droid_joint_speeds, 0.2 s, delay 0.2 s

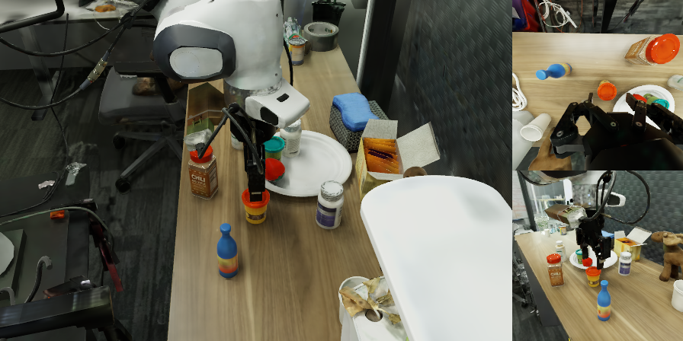R joints -10 7 -1 -121 -1 129 -2, 553 -102 85, 0 0 -100, 15 99 0, 73. Camera 428 -697 635, 16 74 -65, 98 -22 -1

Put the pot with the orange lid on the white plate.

[-0.01, 0.11, 0.01, -0.06, 0.00, 0.17, 0.00, 0.12]
